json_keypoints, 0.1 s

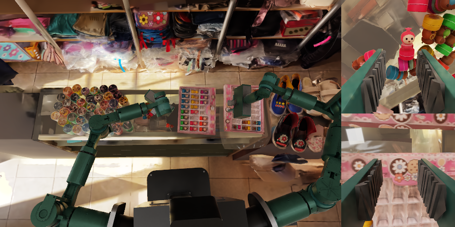R 463 -290 101, 15 20 -97, 98 -13 13, 34. L 498 91 62, 16 6 -99, 63 76 14, 29. Camera 78 45 1272, 30 -1 -95, -6 -100 -1
{"right": {"points": [445.2, -314.0, 216.9, 436.9, -286.4, 97.4, 490.0, -293.3, 104.3]}, "left": {"points": [479.0, 83.6, 180.6, 513.3, 109.3, 65.8, 482.3, 71.8, 58.7]}}

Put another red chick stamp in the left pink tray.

{"right": {"points": [445.1, -314.1, 216.7, 436.4, -286.5, 97.1, 490.2, -293.5, 104.1]}, "left": {"points": [478.3, 86.4, 178.8, 512.7, 111.0, 63.8, 481.4, 73.6, 57.0]}}
